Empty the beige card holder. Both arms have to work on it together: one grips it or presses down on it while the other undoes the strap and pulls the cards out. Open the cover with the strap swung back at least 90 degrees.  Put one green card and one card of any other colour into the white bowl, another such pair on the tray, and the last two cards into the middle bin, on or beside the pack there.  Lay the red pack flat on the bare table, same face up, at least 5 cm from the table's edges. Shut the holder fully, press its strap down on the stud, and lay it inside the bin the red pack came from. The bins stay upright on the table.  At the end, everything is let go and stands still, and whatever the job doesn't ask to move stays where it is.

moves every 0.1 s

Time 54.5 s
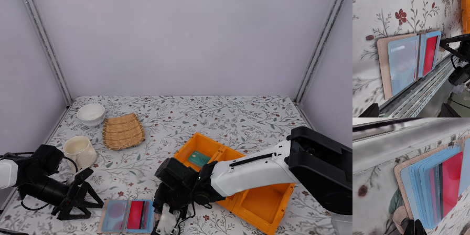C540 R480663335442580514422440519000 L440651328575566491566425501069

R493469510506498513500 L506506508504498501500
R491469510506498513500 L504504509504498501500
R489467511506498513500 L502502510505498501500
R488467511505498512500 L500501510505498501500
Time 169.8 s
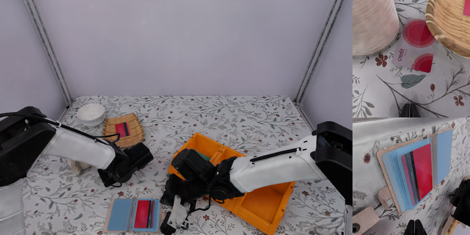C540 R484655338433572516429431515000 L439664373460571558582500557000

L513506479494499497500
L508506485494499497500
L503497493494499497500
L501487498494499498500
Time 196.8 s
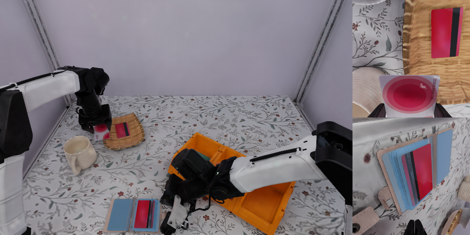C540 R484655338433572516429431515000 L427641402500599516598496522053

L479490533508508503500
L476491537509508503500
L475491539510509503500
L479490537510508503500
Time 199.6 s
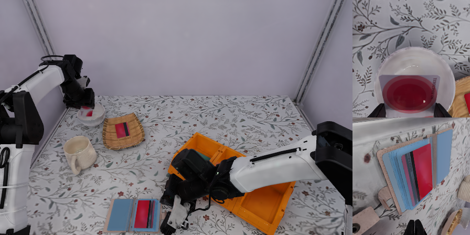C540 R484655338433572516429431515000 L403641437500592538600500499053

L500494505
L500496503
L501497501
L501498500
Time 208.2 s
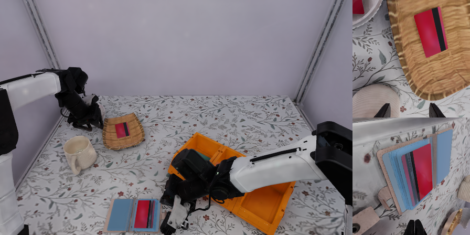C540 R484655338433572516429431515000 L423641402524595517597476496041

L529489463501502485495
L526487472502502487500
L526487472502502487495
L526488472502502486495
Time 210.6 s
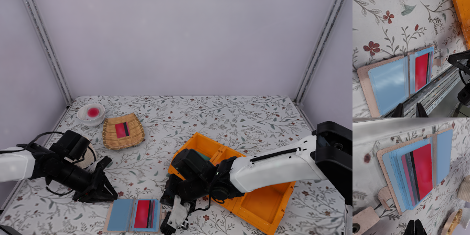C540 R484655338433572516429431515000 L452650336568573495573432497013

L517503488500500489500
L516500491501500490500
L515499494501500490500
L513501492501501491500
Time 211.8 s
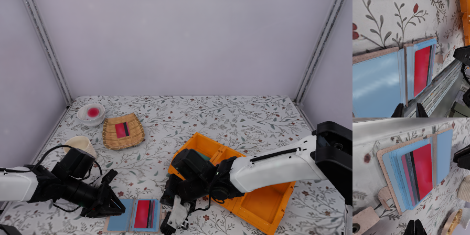C540 R484655338433572516429431515000 L458656330573568495568427498013

L505496496500502495500
L504497495499502495500
L504497495499502495500
L503497496500502496500
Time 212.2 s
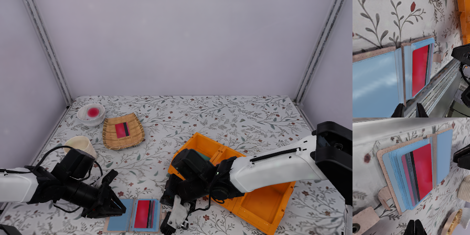C540 R484655338433572516429431515000 L458655329575566494566425498013

L503497497500502497500
L502498499
hold
hold
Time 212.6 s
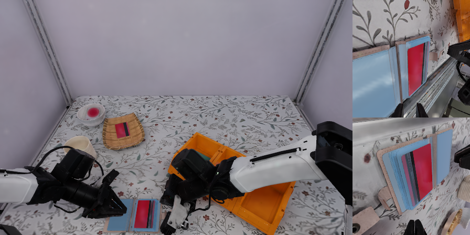C540 R484655338433572516429431515000 L459655329576564493564423497013

hold
hold
L506506500500498501500
L512509500500497501500
L512510501500496501500
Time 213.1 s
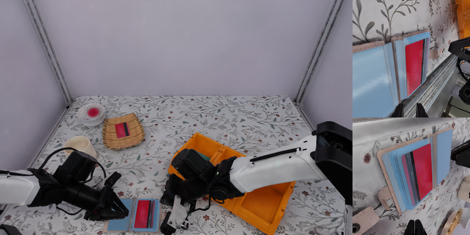C540 R484655338433572516429431515000 L461656327576564491564423497013

L511511506501495501500
L509509511503494501500
L509509511503495501500
L508508510503495501500
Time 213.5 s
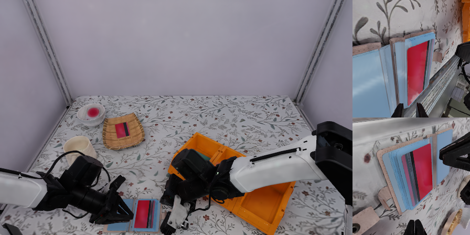C540 R484655338433572516429431515000 L464659326577564492564423499013

L508507509503496501500
L507507509503496501500
L506507509503496502500
L506507509503496502500
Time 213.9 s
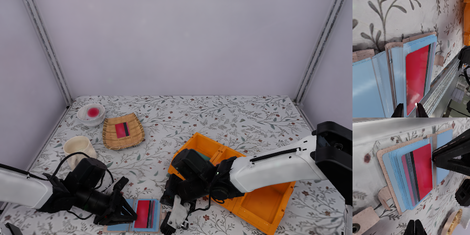C540 R484655338433572516429431515000 L466661327577564492564423499013

L504505509503496502500
L502504508503496501500
L501502509503496501500
L500502508503497502500
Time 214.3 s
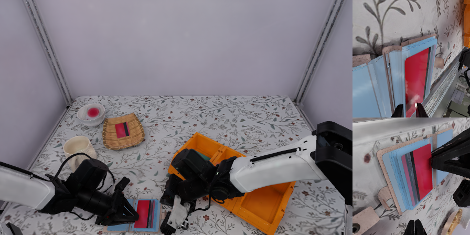C540 R484655338433572516429431515000 L467661327577563493563423499013

L499502507502497502500
L499503507502497502500
L499502506502497502500
L500501505
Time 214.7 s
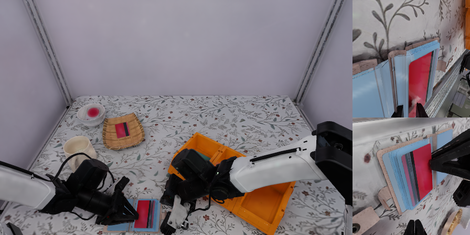C540 R484655338433572516429431515000 L467662328576565495565424500013

L500500503
L501499502
L501498501
L501498501
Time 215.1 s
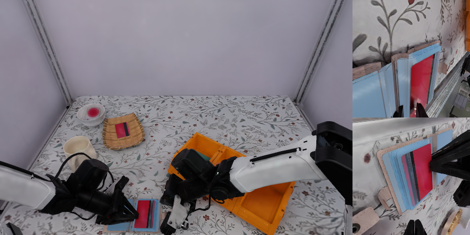C540 R484655338433572516429431515000 L467662329576565496565424500013

L501498500
L501498500
L501498500
L501498500
L501498500
L501498500
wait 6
L501500500
L501501500
hold
hold
hold
hold
hold
L501501501
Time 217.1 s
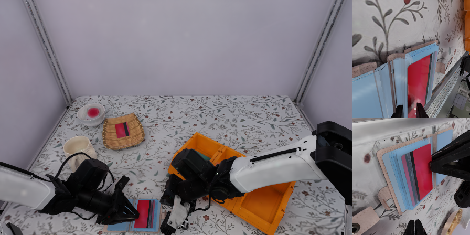C540 R484655338433572516429431515000 L467662329576565497565424499013

hold
hold
hold
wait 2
L500501500500500500495
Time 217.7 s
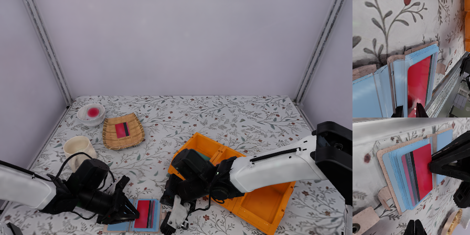C540 R484655338433572516429431515000 L467662329576565497565424499012

L500501499500500500495
L500501500500500500495
L500500500500500500495
L500500500500500500495
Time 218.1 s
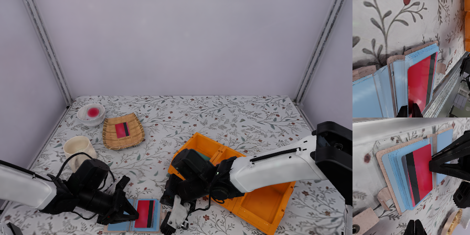C540 R484655338433572516429431515000 L467662329576565497565424499004

hold
hold
hold
L499501499500500500507
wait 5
L496497499500500499500
L493494499500500497500
L489490499499501494500
L487486498499501491500
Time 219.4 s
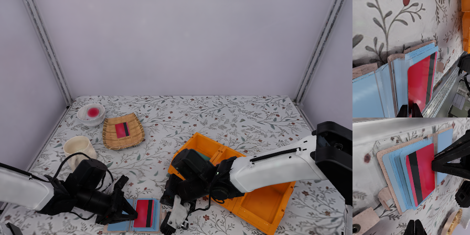C540 R484655338433572516429431515000 L466661329578563497563422500004

L485483498499502489500
L486481495499503488500
L491485494500504491500
L495490493499504494500
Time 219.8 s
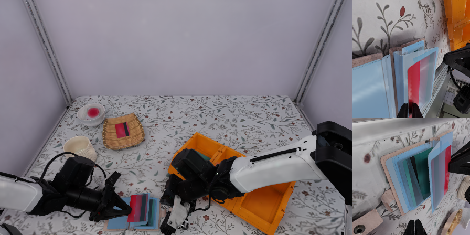C540 R484655338433572516429431515000 L463656330583556499556417500004

L498496492499504497500
L497498493498503498500
L497499494498503498500
L497499494498503498500
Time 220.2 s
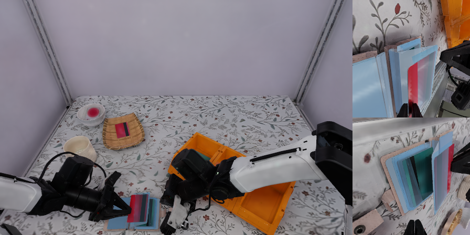C540 R484655338433572516429431515000 L463656330584554498554416500004

L498500494498502499500
L498500495
L499500496
L500500498
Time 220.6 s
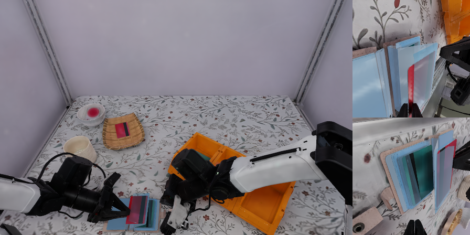C540 R484655338433572516429431515000 L462656329584553496553416500004

hold
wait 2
R491505501
R481509502
R473512503
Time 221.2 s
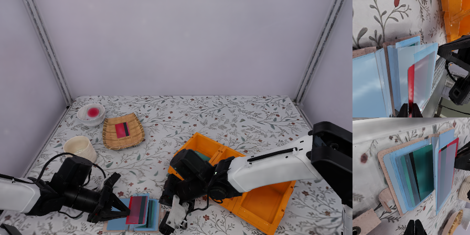C540 R482656338433573516429431515000 L462655328584553496553415500004

R468513505
R469508502
R470504501
R479501501
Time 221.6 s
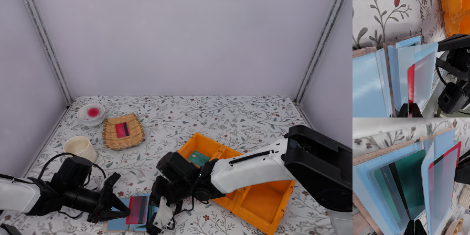C540 R474659339433572516429431514000 L462656328584553495553416500004

R488501500
R496505500
R498508500500501499500
R502512500500501498500
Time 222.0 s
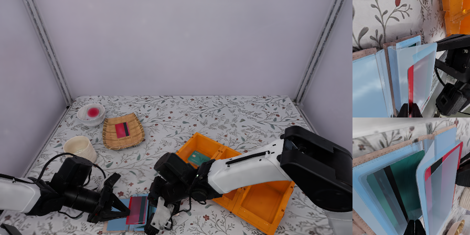C540 R473660339433573516429432515000 L462656328584554495554416500003

R506516500500501496500
R510518499499501495500
R514521499499500494500
R513520499499500494500
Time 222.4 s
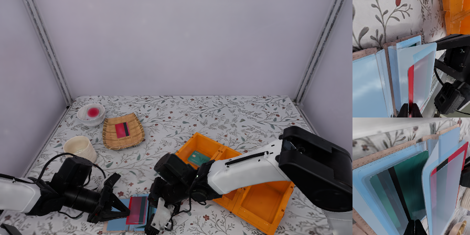C540 R474661339434573516429432515000 L462656328584554495554416500003

R512520497499500494500
R512520497499500494500 L495499501501500497500
R512520497499500494500 L489498501501500494500
R512520497499500494500 L484497501501500492500
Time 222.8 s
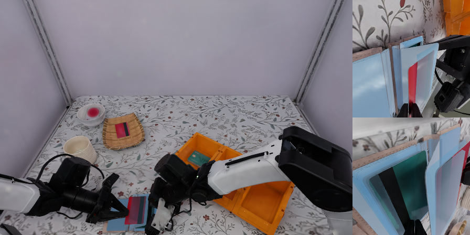C540 R474661339433573516429432515000 L460656329585553496553415503003

R512519497499500494500 L482496500502501490500
R512519497498500493500 L482492499503503490500
R512518496498500493500 L480490498504504490500
R512518496498500493500 L477490498504504492500
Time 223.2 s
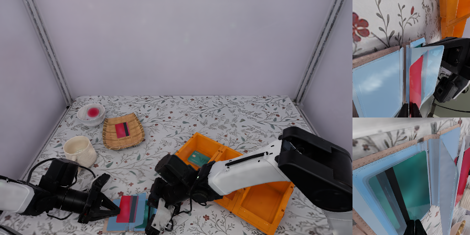C540 R474661339433572516429431514000 L454656330589546498546411504002

R512518496498500493500 L474491495503504493500
R511518496498500493500 L477491492502505495500
R511518496498500493500 L480489492502506496500
R505511496498500496500 L486486491502506498507
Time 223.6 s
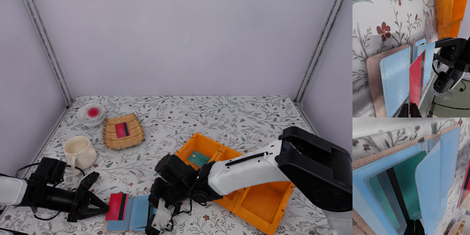C540 R474661339433572517429431514000 L446655331590544499544410503002

R500505497498500497500 L490486491501506500500
R499504497498500498500 L494489489500505500500
R496500497499501499500 L496489491499504500500
R493497498 L496490493499502501500
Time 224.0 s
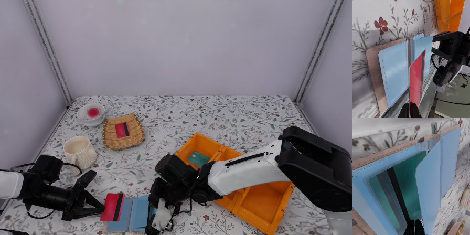C540 R474661339433572516429431514000 L444652330589546496546411500002

R491495499499501500500 L496490497
R489493499 L496490499500501501500
R487491499 L496494499
R486490499 L497496499
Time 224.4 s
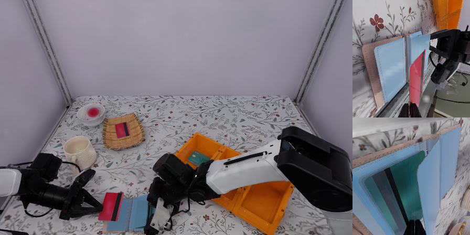C540 R473661340434574516428432514000 L443650329589546495546411500002

R484488499 L498497499
R484487499500501503500 L498497500
R485487499500501504500 L498497501
R487487499500501504500 L498497501
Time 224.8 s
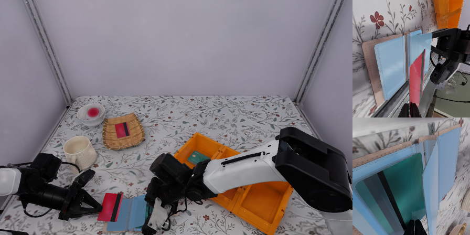C540 R472661340435575516427433514000 L443650329589546495546411500002

R487487499500501504500 L499498501
R487487499500500504500
R487487499500500505500
R487487499500500505500
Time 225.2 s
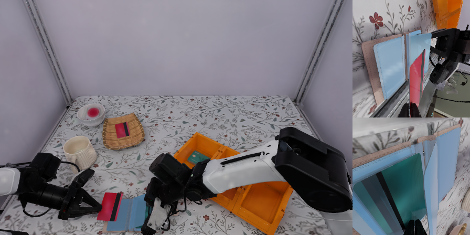C540 R471661340436575516427434515000 L443650329588546495546411500002

R489487499500500505500
R490487501500501504500
R492488502500501504500
R494489503501500504500
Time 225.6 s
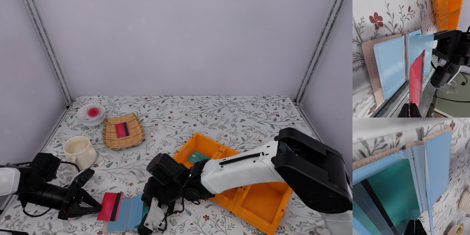C540 R469660339434574516428432515000 L443650329588546495546411500002

R497493502
R499495502
R499495502
R499496502
R499496501
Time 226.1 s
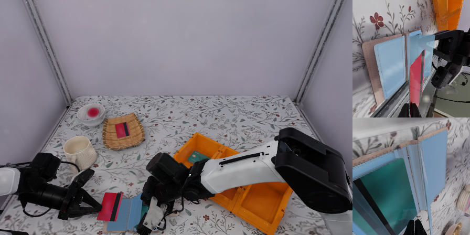C540 R469659339433573517429431515000 L443650329588546495547411500002

R499497500
R500498499
hold
R501499498
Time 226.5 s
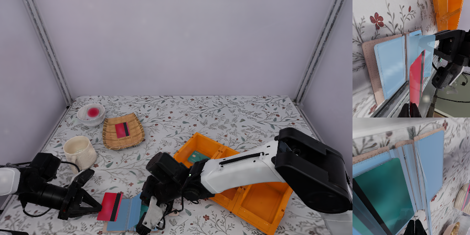C540 R468659339433572517430431515000 L443650329588547495547412500002

R502500499
R502500499
hold
R500498499
R500497500
R500497500
R500497500 L502494503500500501500
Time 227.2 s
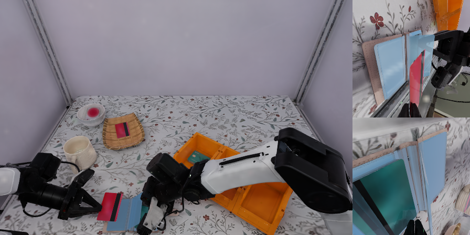C540 R469659339433572516429431515000 L443650329588547495547412500002

R500498500 L505487506500501503500
R500498500 L501480506500501496500
R500498500 L497478502499501489500
R494493500 L492479496497501483500
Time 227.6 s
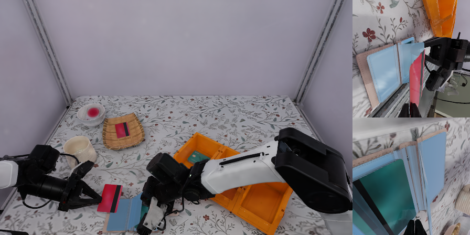C540 R469659339433572517429431514000 L442645333589545497545411498002

R488490500 L492476492496502477500
R482487501 L494469492499503474500
R476485502 L495465492501503472500
R475493500500501500500 L498470491502501477500
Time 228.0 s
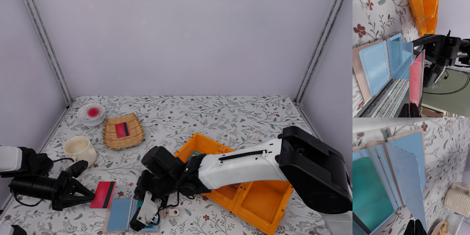C540 R463651340429568517433427512000 L439641333596528493528404502002

R477505499499501498500 L501476492502500483500
R480521499498502497500 L503481492503499489500
R481530500497503496500 L502485496502498493500
R481532501497503498500 L502489499500498494500
